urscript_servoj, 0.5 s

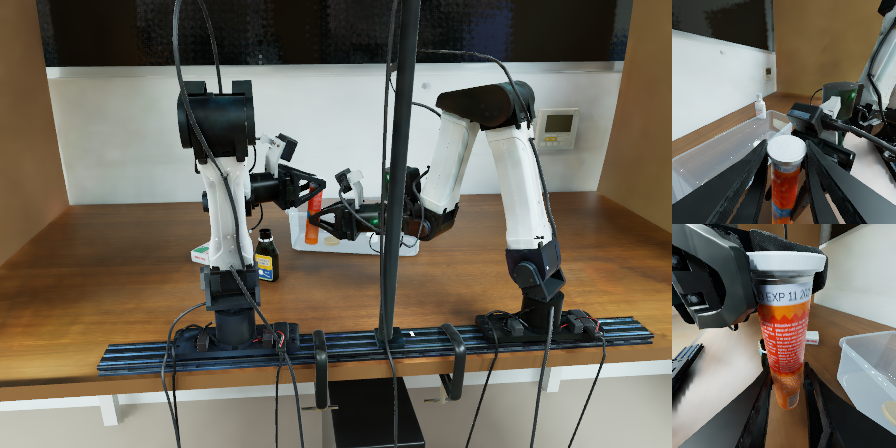R joints 43 109 31 69 -28 1, 266 113 130, 31 94 -11, 94 -32 -9, 29. L joints 4 73 17 50 73 7, 266 111 212, 38 -93 -2, -93 -38 1, 33. Camera -704 150 511, 92 -8 -37, -8 -100 0
servoj([0.7575, 1.8983, 0.5420, 1.2106, -0.4848, 0.0236]) # right
rq_move(183) # right
servoj([0.0734, 1.2657, 0.3009, 0.8686, 1.2731, 0.1264]) # left
rq_move(174) # left

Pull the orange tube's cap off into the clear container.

servoj([0.7665, 2.0095, 0.5412, 1.3196, -0.4848, 0.0219]) # right
rq_move(255) # right
servoj([0.0524, 1.1049, 0.4186, 0.6001, 1.2510, 0.1195]) # left
rq_move(255) # left
